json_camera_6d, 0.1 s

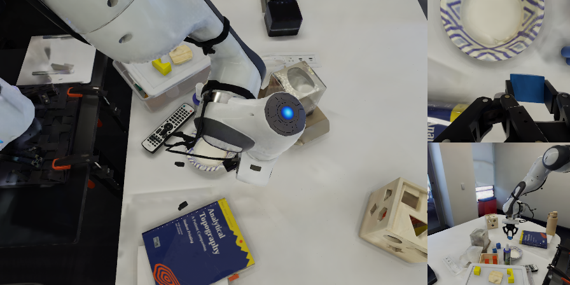R 76 51 738, -10 27 96, 87 -44 22, 37. Camera 783, -1 -44 -90
{"arm": {"position": [0.076, 0.051, 0.738], "rotation": [-0.483, -0.854, 0.193, 0.870, -0.443, 0.217], "gripper": 0.037}}

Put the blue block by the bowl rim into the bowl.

{"arm": {"position": [0.032, -0.004, 0.711], "rotation": [-0.505, -0.843, 0.187, 0.857, -0.463, 0.226], "gripper": 0.000}}
